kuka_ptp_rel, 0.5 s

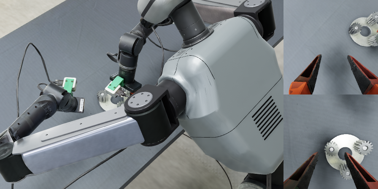R joints 18 164 -61 -26 -81 9, 309 13 64, -3 26 -97, 100 7 -1, 58. L joints -18 127 -54 38 54 -26, 402 178 79, 31 -41 -85, -81 -59 -1, 63. Camera -390 706 1218, 43 -49 -76, -75 -66 0

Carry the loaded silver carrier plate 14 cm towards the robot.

R: PTP_REL {A1 0.77, A2 -3.61, A3 -1.23, A4 6.54, A5 5.05, A6 -18.80}
R: GRIP(58.6)
L: PTP_REL {A1 1.47, A2 9.25, A3 1.68, A4 7.03, A5 7.03, A6 -10.21}
L: GRIP(63.7)
